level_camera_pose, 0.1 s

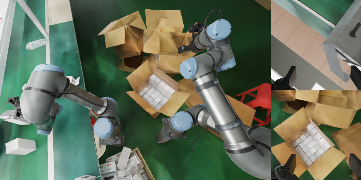R 307 606 579, -3 88 48, 100 -2 10, 88. L -877 821 288, -95 30 -8, 25 60 -76, 88. Camera 1029, -2 89 46, 100 2 0
R577652395497588548600498510088 L281705322405530492525560424088

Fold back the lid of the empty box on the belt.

L277705324405530492522547414088
